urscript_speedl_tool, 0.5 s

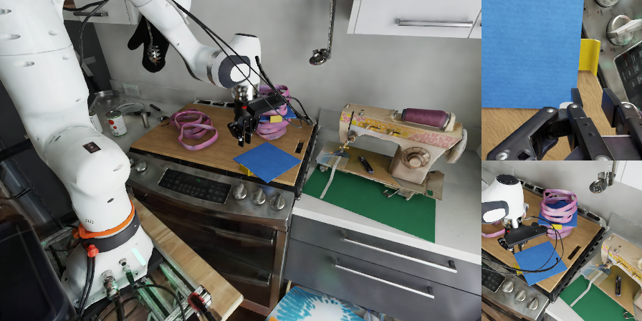R 6 468 760, -2 100 -2, -74 -2 -68, 28. Camera 646, -1 59 81, 100 2 0

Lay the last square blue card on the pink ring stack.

speedl(in_tool([0.030, 0.035, 0.031, 0.00, 0.01, 0.04]), a=5)
rq_move(174)
